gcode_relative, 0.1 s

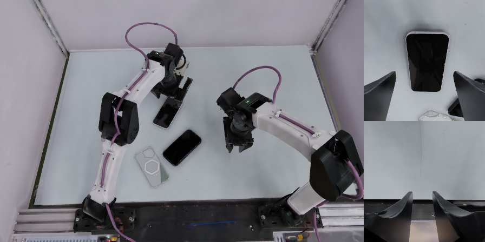R 215 -137 105, 13 2 -99, 4 -100 -1, 31. L 448 93 63, 23 -12 -97, -45 -90 1, 88. Camera -158 31 972, 48 1 -87, -1 -100 -2

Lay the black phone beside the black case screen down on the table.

T1 G91 G1 X-0.8 Y-2.3 Z0.9 A0.2 B0.0 C0.9 S30.5
T2 G91 G1 X0.0 Y0.0 Z-1.9 A0.0 B0.0 C0.0 S88.4
